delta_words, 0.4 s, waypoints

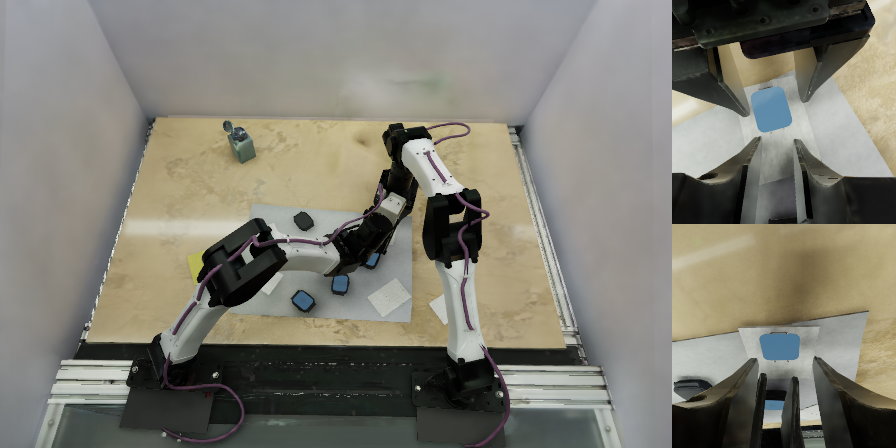R 159 936 574, -3 100 -4, 95 2 -30, 48. L 138 936 530, 46 47 76, 85 1 -52, 25. Camera 966, 2 86 50, 100 -2 0

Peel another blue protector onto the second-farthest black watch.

R left 2 down 7 away 1 tipaway 1 ccw 1 tipright 2 close 1 L left 1 down 2 near 7 tipright 1 close 1
